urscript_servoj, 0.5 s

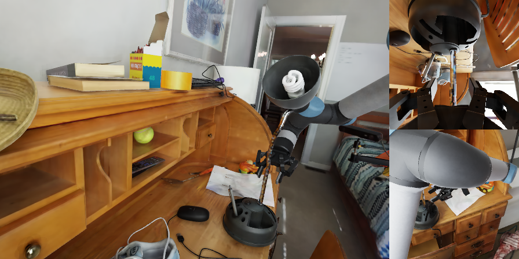R joints -237 -61 96 -73 -54 25, 471 -207 344, 15 85 -50, -98 17 0, 50. Camera 459 477 645, 38 -89 -26, -91 -41 10
servoj([-4.1324, -1.0725, 1.6817, -1.2799, -0.9357, 0.4385])
rq_move(106)

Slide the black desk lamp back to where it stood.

servoj([-4.1626, -1.0615, 1.6141, -1.2096, -0.9600, 0.4154])
rq_move(105)
